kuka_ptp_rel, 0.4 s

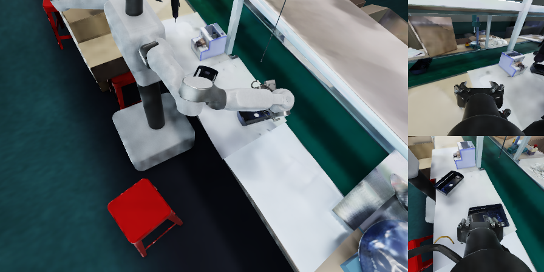R joints -53 -16 4 79 49 9 -78, 367 -500 125, 14 49 -86, 96 -28 0, 44. L joints 136 -50 -110 -123 -56 32 48, 297 441 167, 75 -32 -58, -39 -92 1, 88. Camera -235 -961 1102, 27 38 -88, 87 -48 6

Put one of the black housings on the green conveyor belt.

R: PTP_REL {A1 -2.58, A2 -4.06, A3 -2.56, A4 0.74, A5 3.87, A6 3.42, A7 2.53}
R: GRIP(44.2)
